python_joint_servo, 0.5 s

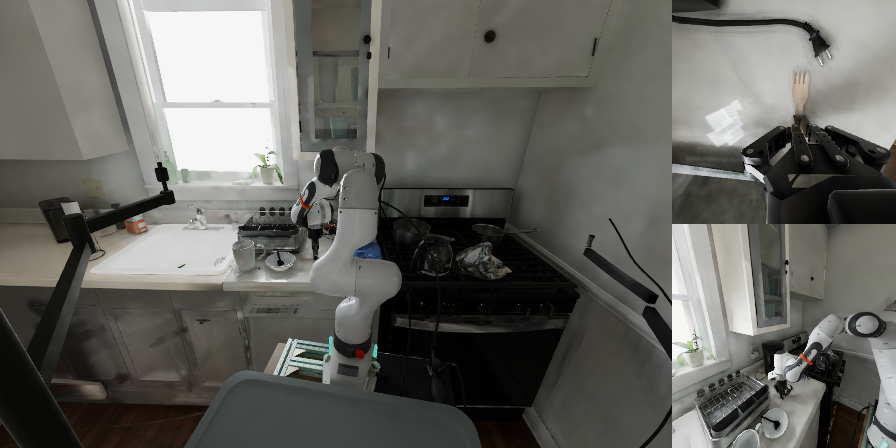R joints 7 20 20 -123 -12 142 -71, 510 255 13, 1 0 -100, -96 -29 -1, 12. Camera -655 -66 705, 90 17 -39, 18 -98 0
arm.servo_j([0.118, 0.342, 0.346, -2.146, -0.207, 2.473, -1.241])
arm.gripper.move(0.012)

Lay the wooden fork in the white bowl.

arm.servo_j([0.098, 0.235, 0.377, -2.099, -0.128, 2.318, -1.295])
arm.gripper.move(0.000)
